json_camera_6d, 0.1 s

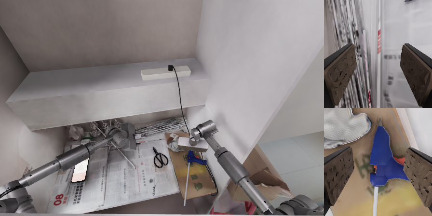R 173 252 921, 10 47 88, 98 9 -16, 52. L -155 202 982, 27 32 91, 14 92 -37, 46. Base. Camera 900, 1 -74 -68
{"right": {"position": [0.173, 0.252, 0.921], "rotation": [0.157, -0.877, 0.455, 0.983, 0.093, -0.161], "gripper": 0.052}, "left": {"position": [-0.155, 0.202, 0.982], "rotation": [0.952, -0.229, -0.203, 0.143, 0.918, -0.369], "gripper": 0.046}, "base": [0.000, 0.000, 0.000]}

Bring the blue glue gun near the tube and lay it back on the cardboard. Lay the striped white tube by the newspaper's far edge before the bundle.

{"right": {"position": [0.169, 0.250, 0.913], "rotation": [0.161, -0.875, 0.456, 0.983, 0.102, -0.152], "gripper": 0.052}, "left": {"position": [-0.153, 0.200, 0.978], "rotation": [0.952, -0.229, -0.202, 0.143, 0.918, -0.370], "gripper": 0.044}, "base": [0.000, 0.000, 0.001]}
